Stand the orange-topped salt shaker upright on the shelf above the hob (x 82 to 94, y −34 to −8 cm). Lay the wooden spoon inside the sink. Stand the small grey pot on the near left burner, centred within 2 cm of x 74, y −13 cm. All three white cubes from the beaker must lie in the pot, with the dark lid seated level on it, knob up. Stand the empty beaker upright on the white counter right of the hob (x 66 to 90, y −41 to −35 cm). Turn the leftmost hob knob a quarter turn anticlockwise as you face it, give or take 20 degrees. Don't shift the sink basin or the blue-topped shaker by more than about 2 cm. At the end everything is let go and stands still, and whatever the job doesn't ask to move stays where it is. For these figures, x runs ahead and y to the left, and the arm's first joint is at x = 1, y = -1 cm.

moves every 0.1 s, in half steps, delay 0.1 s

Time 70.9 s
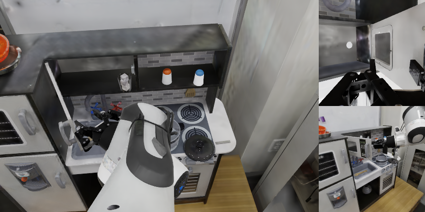C548 R445642363429520568430498428056e497568221

R478506465498506493500
R478508468497506494500
R478510468497504494500
R481508471497504494500
R487508473498504493500
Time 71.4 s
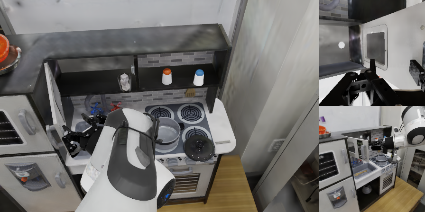C548 R439642360429520568430498428056e495568218

R491508475498504493500
R493508476498504493500
R493508476497506494500
R494508477496506493500
R498508479497504492500
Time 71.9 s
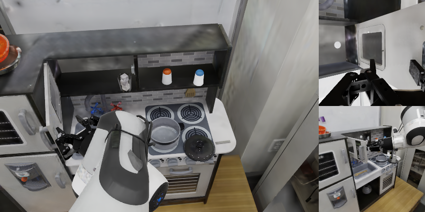C548 R436642358430520568430498429056e494568217

R504506482498504493500
R508506483498504493500
R510506484497504494500
R510506484497504494500
R507504484499504496500
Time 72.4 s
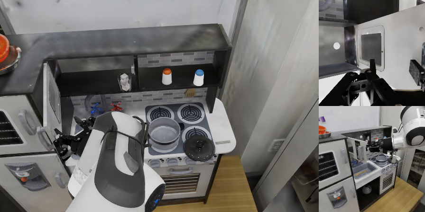C548 R436642358430521569430499429056e494568217

R504502487
R503500491
hold
hold
hold
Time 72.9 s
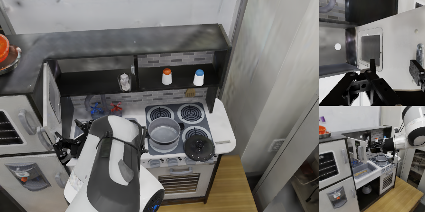C548 R437642356432523570429501430056e493568214

R499502504
R499502504
R499502504
R499502504
R499502504
R499502504
R499502504
R499502504
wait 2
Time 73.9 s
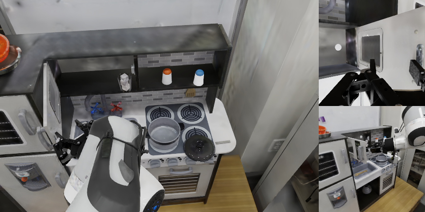C548 R437643356432523570428499430056e493568214

R499498504
R499496504
R500494503
R500496503
hold
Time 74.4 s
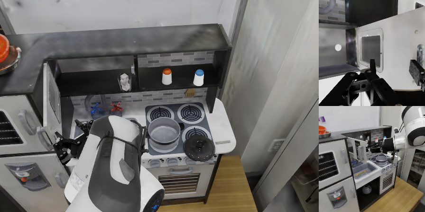C548 R436643356432523570428499430056e493568214

hold
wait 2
R527502512496502496500
R554502525490504493500
R554502525489504492500
R553502535479510488500
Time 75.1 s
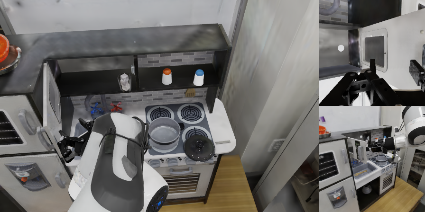C548 R440642358433525570428499431056e494568215

R544506540467516482500
R540504548459520477500
R536500552456524477500
R532500553456524477500
R525504549459522479500
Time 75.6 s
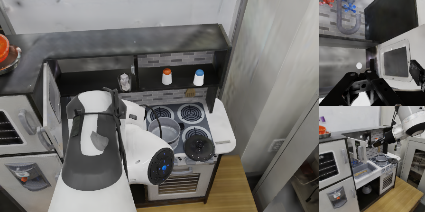C548 R450643365444548567422495438056e495568218

R519506541469520483500
R520506539470520485500
R517506531477516489500
R522504532474518489500
R520504525480514492500
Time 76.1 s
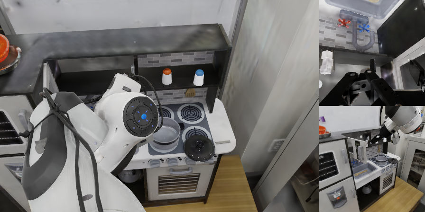C548 R455644372459568560414494449056e497569225

R524506529473516488500
R529508534463518484500
R536506541456522479500
R542504549453524479500
R543506562459532479500
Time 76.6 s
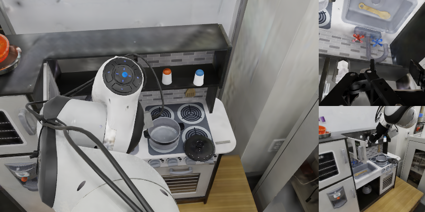C548 R460645377473582551409496459056e500570232

R548510571466536478500
R534520572490540485500
R518526568511540491500
R502530549528534497500
R493524535540530499500
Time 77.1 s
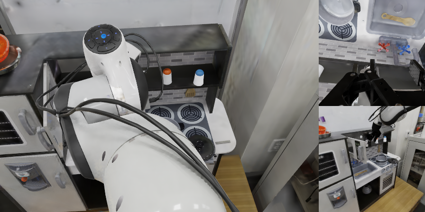C548 R468647390495587548402504483056e505575246

R492522520547526501500
R493522510550526501500
R494522503548524502500
R496518499542522502500
R496512496535516504500
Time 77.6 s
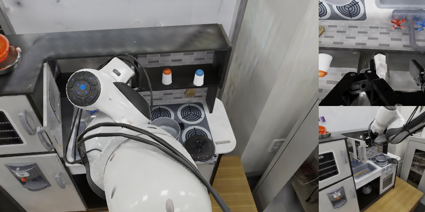C548 R467651397505570571400508499056e503576248

R493512502537518505500
R493512504535518504500
R493508507531514505500
R495508514535516504500
R496504518535518504500
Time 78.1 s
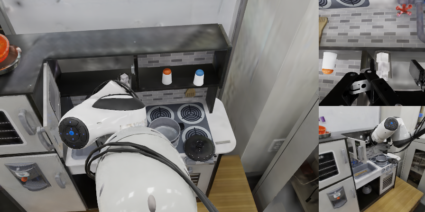C548 R467655397512552585401506511056e500577249

R495502520535518501500
R492502520534516502500
R493502518533514501500
R495504517533514501500
R496504513527512501500
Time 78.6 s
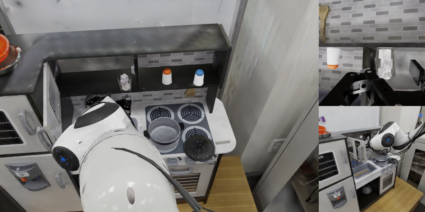C548 R467656401521534592402502522056e497578252

R496502507518508501500
R496498501510504501500
R499494499507502501500
R499490499
R497490497
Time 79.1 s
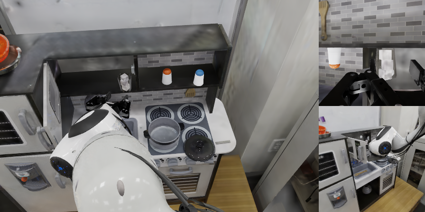C548 R466658402524528593403500525056e495580254

R497492497
R496494496
R497496494
R500498494
R501500496
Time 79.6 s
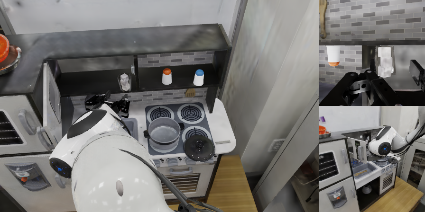C548 R466657402524526593403499525056e495580254

R503500494
R503500494
R503500494
R503500494
R501498496
R501498496
R503496497
